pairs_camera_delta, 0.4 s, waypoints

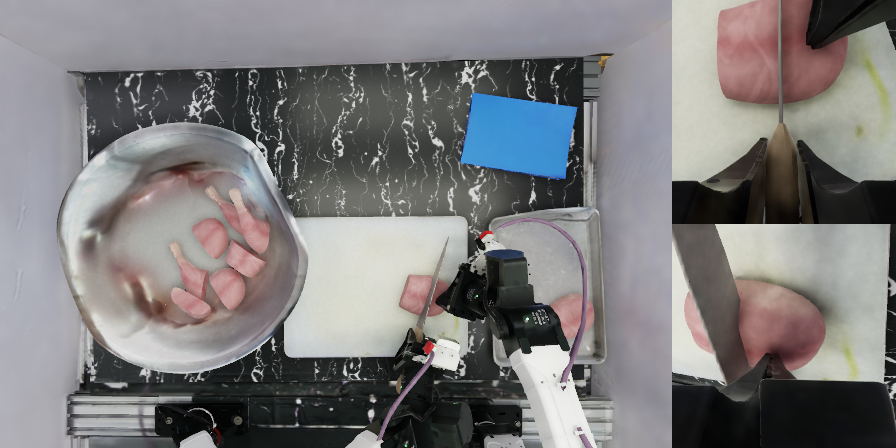R 222 155 797, -29 -10 95, 90 30 31, 0. L 168 232 798, 23 -75 62, 95 31 1, 20. Camera 852, -1 2 -100

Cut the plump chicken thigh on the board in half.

R: position x=+2 y=+1 z=+8 rotation rx=-0.3 ry=+1.1 rz=+0.1 | L: position x=-1 y=-12 z=+19 rotation rx=-1.4 ry=-0.5 rz=+0.0 grip=-20
